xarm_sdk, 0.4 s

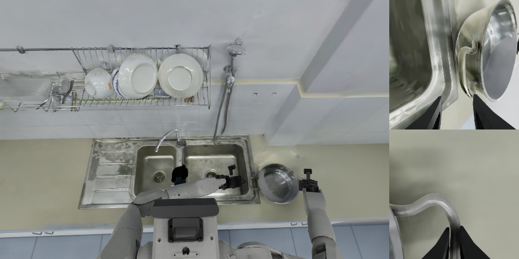R 424 -769 89, 46 -32 -83, -15 -95 28, 11. L 424 -350 123, 16 -76 -63, -9 -65 76, 33. Camera 44 -11 1518, 48 -3 -88, -2 -100 2
right.set_servo_cartesian([424.0, -768.8, 89.2, 161.2, -28.9, 0.2])
right.set_gripper_position(102)
left.set_servo_cartesian([424.0, -349.8, 123.1, 129.8, -10.0, 4.0])
left.set_gripper_position(309)

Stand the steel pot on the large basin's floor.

right.set_gripper_position(0)
left.set_servo_cartesian([420.7, -356.3, 118.6, 129.5, -10.0, 3.9])
left.set_gripper_position(307)
